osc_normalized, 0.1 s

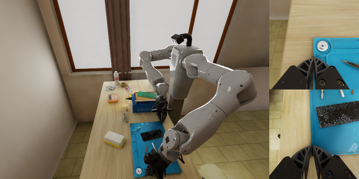R 171 240 15, -1 42 -91, 100 5 1, 4. L 323 593 16, 45 3 -89, 6 -100 0, 4. Camera 392 889 663, -3 -87 -49, -100 3 0

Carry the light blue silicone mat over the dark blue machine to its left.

[0.008, 0.001, 0.005, 0.000, 0.000, 0.000, 1.00, 0.006, -0.004, 0.002, 0.000, 0.000, 0.000, 1.00]
